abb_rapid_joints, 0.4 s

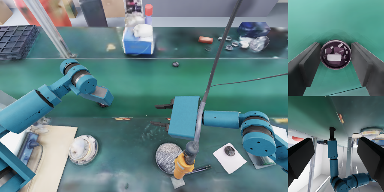R joints 138 -75 35 86 71 -47 -32, 534 -67 121, 26 83 -49, -96 25 -9, 61. L joints -139 -99 141 -50 -28 84 -25, 645 187 13, 13 -4 -99, -31 -95 0, 39. Camera 324 -31 617, 51 2 -86, 1 -100 -2
T_ROB_R: MoveAbsJ [137.9,-74.7,34.6,86.4,70.8,-46.5,-32.4], vmax, fine, tool0;
T_ROB_R: g_MoveTo 60.8;
T_ROB_L: MoveAbsJ [-138.7,-98.6,140.7,-50.2,-27.8,83.5,-25.3], vmax, fine, tool0;
T_ROB_L: g_MoveTo 39.4;

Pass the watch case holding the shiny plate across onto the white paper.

T_ROB_R: MoveAbsJ [137.9,-74.6,34.8,86.5,70.8,-46.4,-32.4], vmax, fine, tool0;
T_ROB_R: g_MoveTo 61.4;
T_ROB_L: MoveAbsJ [-139.5,-98.6,140.6,-52.1,-28.2,85.8,-26.0], vmax, fine, tool0;
T_ROB_L: g_MoveTo 31.2;
